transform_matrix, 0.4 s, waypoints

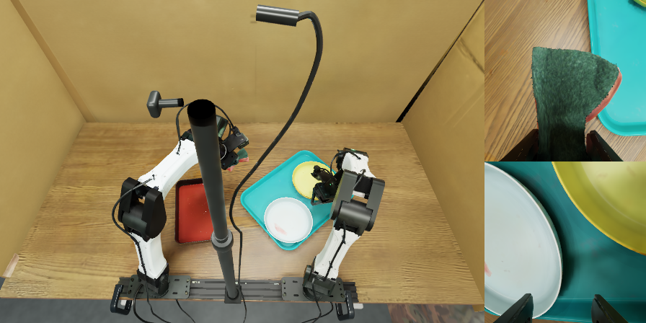R 293 -298 77, -12 37 -92, 32 -87 -38, 34. L 402 17 200, 32 -42 -85, -81 -59 -2, 30. Camera -163 -40 994, 57 2 -82, 2 -100 -2
right matrix: 0.940 0.320 -0.118 0.293 0.341 -0.866 0.366 -0.298 0.014 -0.384 -0.923 0.077; gripper: 0.034
left matrix: 0.495 -0.806 0.324 0.402 -0.690 -0.592 -0.417 0.017 0.528 -0.017 -0.849 0.200; gripper: 0.030

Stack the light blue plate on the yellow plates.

right matrix: 0.934 0.325 -0.150 0.285 0.358 -0.856 0.372 -0.290 -0.007 -0.401 -0.916 0.063; gripper: 0.032
left matrix: 0.496 -0.806 0.324 0.402 -0.690 -0.592 -0.418 0.017 0.528 -0.016 -0.849 0.200; gripper: 0.000
